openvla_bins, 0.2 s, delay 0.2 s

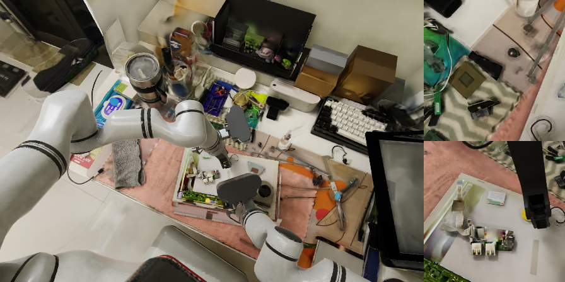R 64 162 701, -15 -8 99, 95 -28 13, 35. L 48 56 750, 28 30 91, 25 89 -37, 33. Camera 752, 0 -38 -92

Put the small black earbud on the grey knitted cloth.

135 128 123 128 128 128 150 132 125 126 129 128 121 143
